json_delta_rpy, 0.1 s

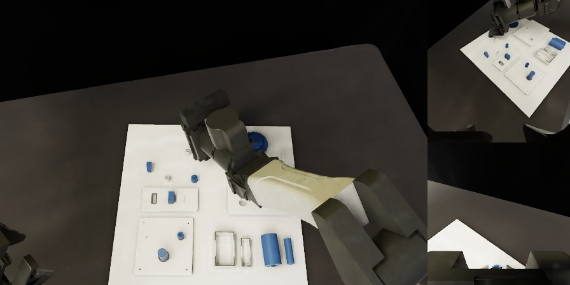R 520 -53 31, 84 31 -45, 35 -94 0, 28. L 298 252 170, 38 -62 -69, -86 -52 0, 74. Camera 141 20 744, 44 -14 -89, -25 -97 3

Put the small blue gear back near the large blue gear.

{"right": {"position": {"x": 0.0, "y": 0.6, "z": -0.3}, "rotation": {"roll": 0.0, "pitch": -0.4, "yaw": 0.3}, "grip": 0.00}}
